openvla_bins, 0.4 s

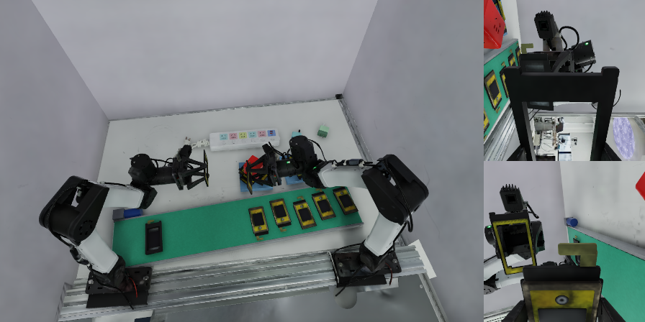R 36 42 919, -96 17 23, 29 58 76, 55. L -124 34 879, 99 -10 2, -4 -57 -82, 57. Camera 967, -3 -54 -84

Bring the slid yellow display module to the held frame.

126 122 126 127 117 136 107 158 130 127 128 130 134 112
